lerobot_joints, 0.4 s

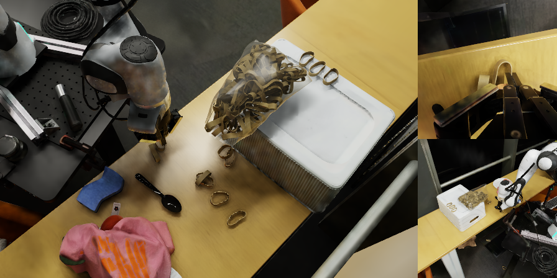R joints 3 29 -3 -137 -9 170 38, 502 9 15, 6 -4 -100, 46 89 -1, 3. Camera 821 -320 900, -21 40 -89, 87 49 1
{"j1.pos": 3.5, "j2.pos": 28.6, "j3.pos": -2.6, "j4.pos": -137.0, "j5.pos": -9.3, "j6.pos": 169.7, "j7.pos": 37.6, "grip.pos": 3}

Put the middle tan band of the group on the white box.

{"j1.pos": 2.4, "j2.pos": 28.3, "j3.pos": -1.7, "j4.pos": -137.0, "j5.pos": -8.9, "j6.pos": 169.1, "j7.pos": 37.2, "grip.pos": 0}
